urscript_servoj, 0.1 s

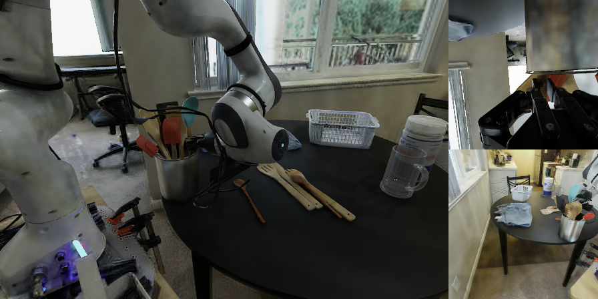R joints -36 15 7 -138 55 93 -151, 385 34 180, -1 96 -28, -100 1 7, 17. Camera -2 -561 503, 59 67 -46, 74 -67 -2
servoj([-0.6316, 0.2658, 0.1153, -2.4147, 0.9643, 1.6167, -2.6437])
rq_move(205)

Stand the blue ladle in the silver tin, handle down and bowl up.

rq_move(143)
